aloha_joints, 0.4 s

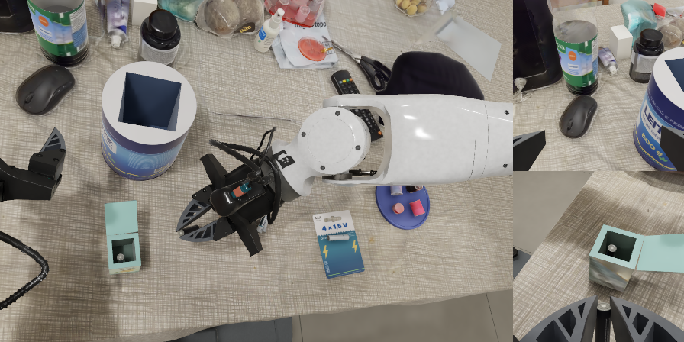R joints -12 -62 -27 -100 47 9 30, 255 96 113, -28 64 -71, 91 41 1, 9. L joints 115 -82 -125 -134 10 50 -57, 360 306 220, 78 -22 -59, -27 -96 0, 90. Camera 148 204 704, 30 -34 -89, -10 -94 32
[2.015, -1.438, -2.188, -2.342, 0.172, 0.871, -1.000, 1.00, -0.201, -1.074, -0.478, -1.739, 0.827, 0.157, 0.528, 0.10]

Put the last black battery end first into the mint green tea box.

[2.015, -1.438, -2.188, -2.342, 0.172, 0.871, -1.000, 1.00, -0.534, -1.074, -0.395, -1.652, 0.862, -0.182, 0.228, 0.00]
